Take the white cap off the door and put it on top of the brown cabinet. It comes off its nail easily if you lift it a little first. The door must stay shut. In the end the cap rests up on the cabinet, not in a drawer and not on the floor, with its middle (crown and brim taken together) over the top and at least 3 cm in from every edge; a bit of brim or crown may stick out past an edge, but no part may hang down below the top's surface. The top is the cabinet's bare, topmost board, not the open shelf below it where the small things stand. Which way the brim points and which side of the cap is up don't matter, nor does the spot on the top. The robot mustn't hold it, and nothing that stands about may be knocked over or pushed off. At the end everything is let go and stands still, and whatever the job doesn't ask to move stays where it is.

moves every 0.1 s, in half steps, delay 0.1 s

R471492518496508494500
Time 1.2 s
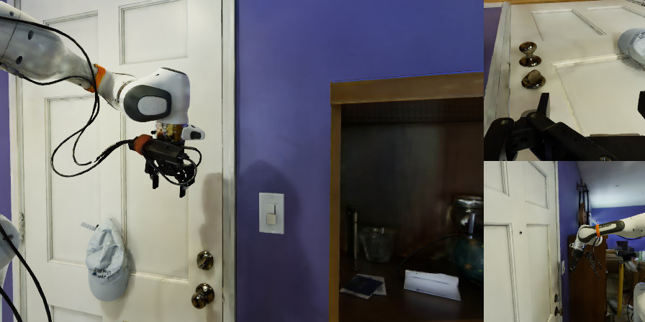C501 R446532464487593533408477530087e369460358

R444486535491518488500
R405478560487530481500
R380472571486540473500
R366472572488544469500
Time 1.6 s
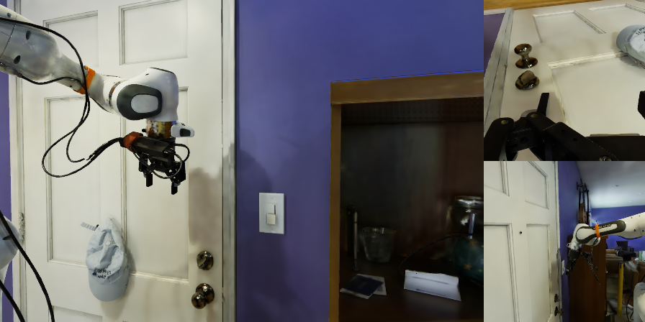C501 R437530471493595529410481538087e366460359

R364474568490548467500
R367482562494550466500
R371490560496550466500
R373502558500550466500
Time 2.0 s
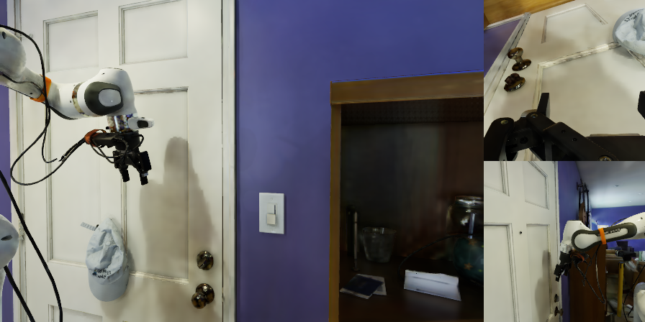C501 R413527483512597522419497558087e358461359

R373508558504550466500
R373516556512548467500
R371524554518544467500
R372540546524540469500
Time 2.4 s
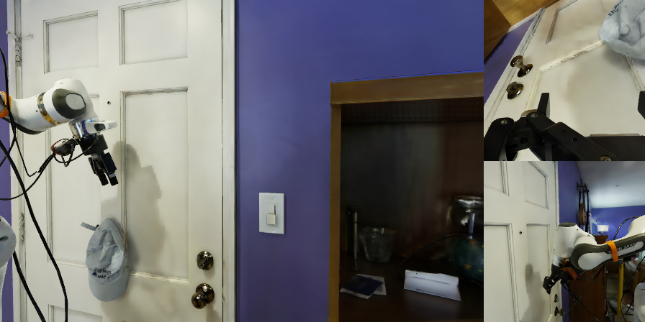C501 R390530491532593517435508575087e349463361

R376554539530538468500
R384574531536534468500
R393590522542532467500
R411610517542534467500
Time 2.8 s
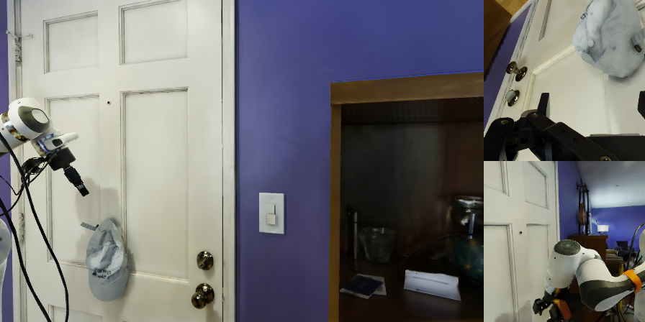C501 R368540497548585522451505587087e341466364

R427620518542538465500
R447630525538542468500
R460636534536544470500
R475640544532544472500
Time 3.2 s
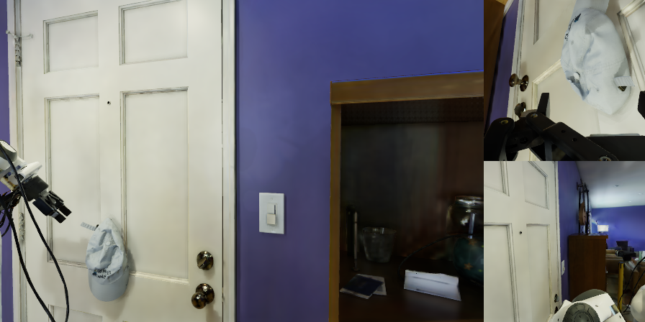C501 R353560498564573526468495595087e327473369

R481644551529546474500
R489650555527548478500
R497654556523550479500
R505646552519548481500
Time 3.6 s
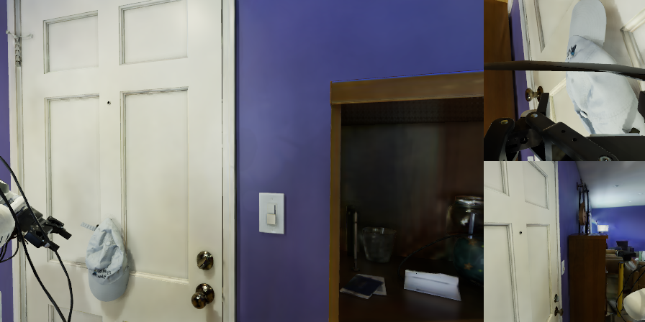C501 R349583502575564519489484598087e310488383

R509636550515544481500
R509610544511536485500
R504588536509528487500
R500562528508520492500
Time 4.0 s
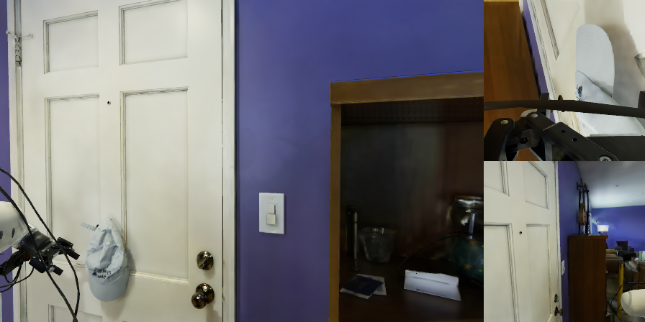C501 R352603507582557507508477597087e300508397

R495546520506516496500
R493528512502512498500
R492516508502508500500
R492510504500506500500
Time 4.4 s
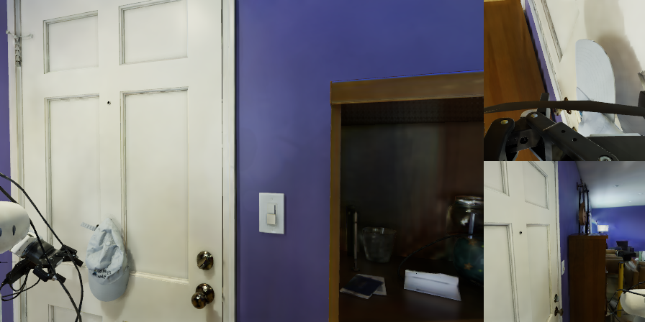C501 R352609510584554503513474596087e298516402

R492508502
R494508500
R494508500
R496508502
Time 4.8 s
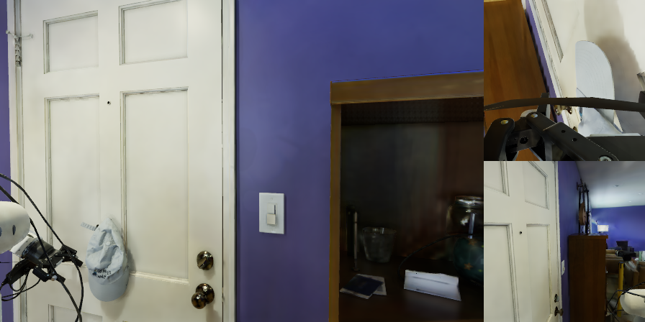C501 R352610510584554502514474595087e298517403

R498506502
hold
hold
hold
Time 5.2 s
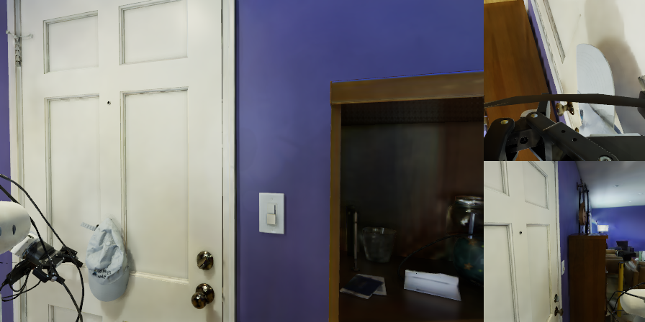C501 R351611511584554501516474595087e298518404

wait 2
R520514499
R540528500500500502500
R558542501
R570550506
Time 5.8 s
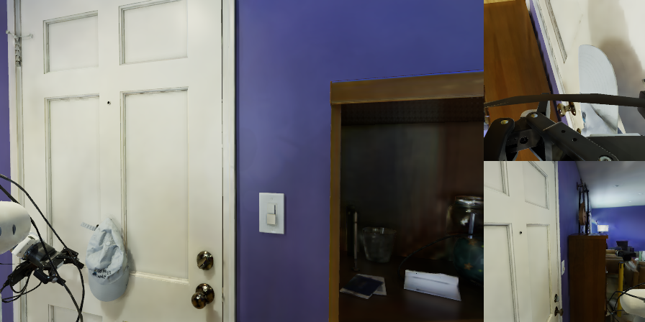C501 R353612510584554500517474595087e298519405

R569546508
R560540506
R544528505500494502500
R532522506500492502500
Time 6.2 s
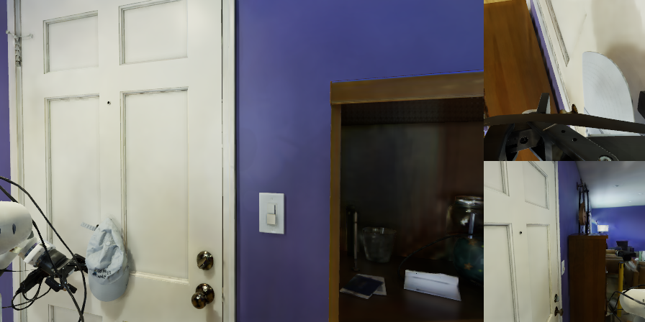C501 R363619510584554498519474595087e298523408

R520512505500492504500
R512506505498492504500
R508502504498492504500
R504500504498494504500
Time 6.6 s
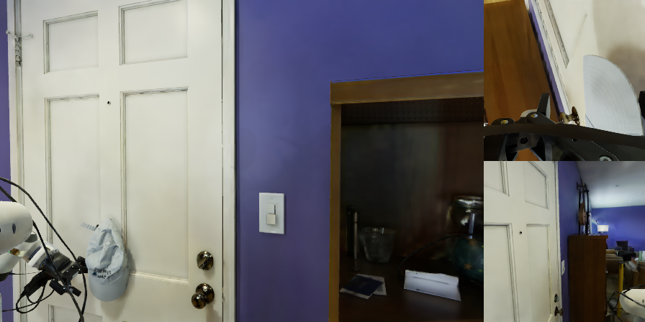C501 R366621511584554499518473595087e298524408

R504500504498494504500
R504500504498494502500
R506500502498494502500
R504498500
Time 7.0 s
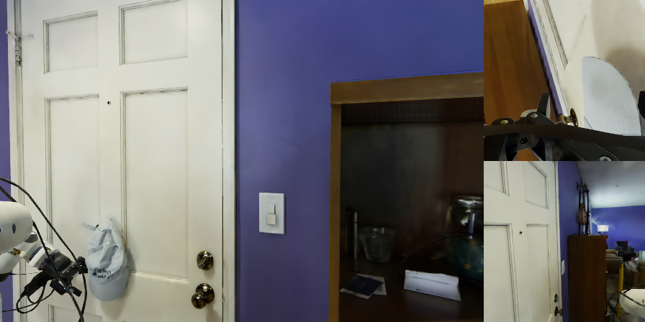C501 R366621511584555500517474595087e298524408

hold
R498496498
R496496498
R496496498
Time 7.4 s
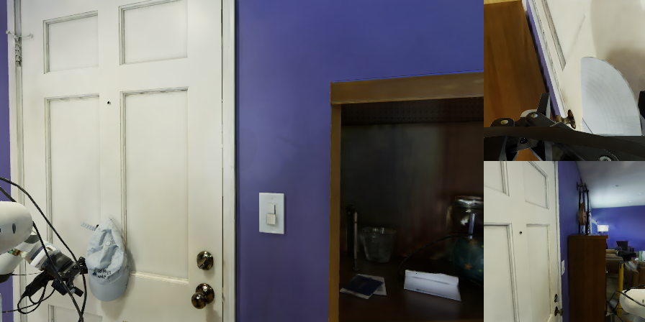C501 R367622511584555501516474595087e298524408

R496496498
R498496498
hold
hold
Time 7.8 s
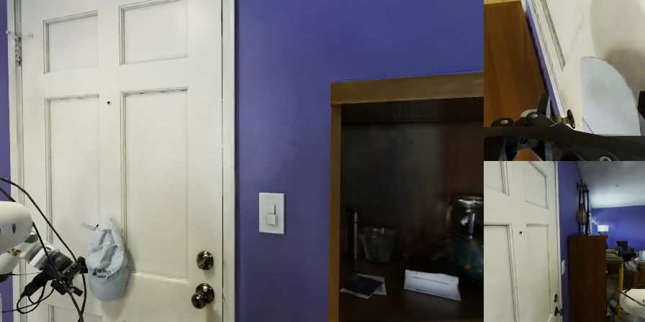C501 R366621511584555501515474595087e298524408

hold
hold
hold
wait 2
R500500500500500500460
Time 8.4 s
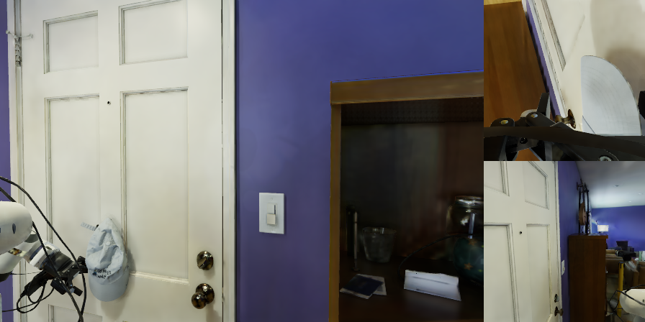C501 R366621511583555501516474595087e298523408

R500500500500500500460
R500500500500500500460
R500500500500500500460
R500500500500500500460
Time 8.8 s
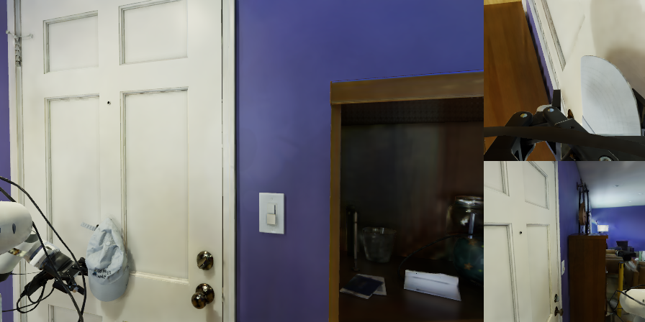C501 R366621511583555501516474595061e298523408

R500500500500500500460
R500500500500500500460
R500500500500500500462
R500500500500500500472
